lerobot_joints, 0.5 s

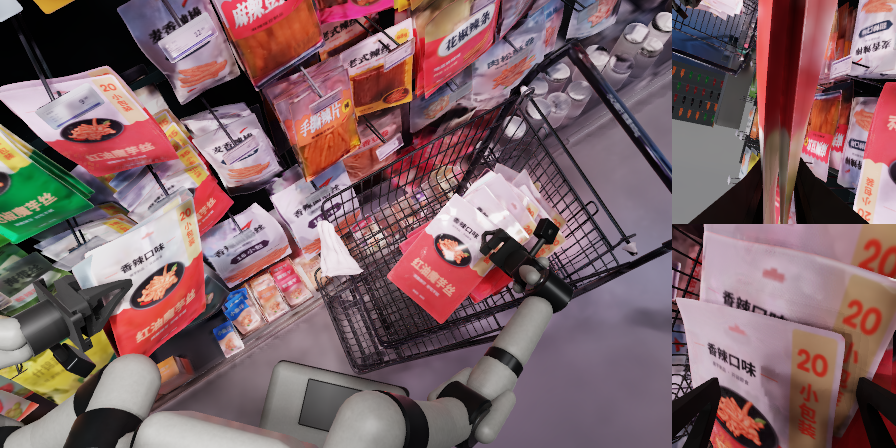R joints -9 25 19 -71 41 60 -20, 507 -381 841, 60 33 -73, -27 -77 -57, 84. L joints 37 58 118 -139 35 -84 -73, 208 201 1303, 73 -45 -52, 39 89 -22, 16. Camera 116 -202 1954, 32 17 -93, 19 -98 -11
{"right_j1.pos": -9.4, "right_j2.pos": 24.6, "right_j3.pos": 19.0, "right_j4.pos": -71.3, "right_j5.pos": 40.6, "right_j6.pos": 59.9, "right_j7.pos": -20.4, "right_grip.pos": 94, "left_j1.pos": 36.9, "left_j2.pos": 58.2, "left_j3.pos": 118.3, "left_j4.pos": -139.2, "left_j5.pos": 34.8, "left_j6.pos": -83.5, "left_j7.pos": -73.2, "left_grip.pos": 18}

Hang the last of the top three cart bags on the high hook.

{"right_j1.pos": -9.5, "right_j2.pos": 25.0, "right_j3.pos": 18.6, "right_j4.pos": -71.0, "right_j5.pos": 40.3, "right_j6.pos": 59.6, "right_j7.pos": -21.2, "right_grip.pos": 94, "left_j1.pos": 36.8, "left_j2.pos": 58.0, "left_j3.pos": 118.1, "left_j4.pos": -138.9, "left_j5.pos": 35.0, "left_j6.pos": -83.6, "left_j7.pos": -72.9, "left_grip.pos": 11}
